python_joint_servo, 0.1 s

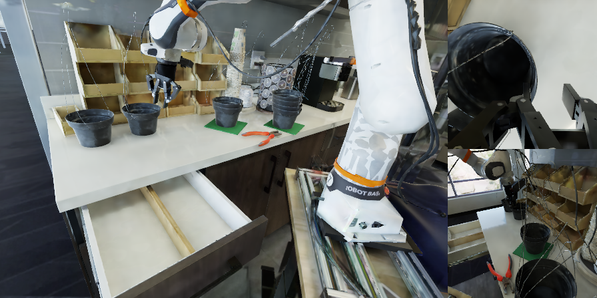R joints -18 24 -5 -104 9 139 -111, 643 -267 141, 20 -3 -98, -97 15 -20, 40. Camera 282 511 396, 11 -88 -47, -98 -17 9
arm.servo_j([-0.319, 0.417, -0.096, -1.814, 0.164, 2.434, -1.942])
arm.gripper.move(0.040)

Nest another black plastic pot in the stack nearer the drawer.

arm.servo_j([-0.318, 0.413, -0.095, -1.818, 0.165, 2.435, -1.941])
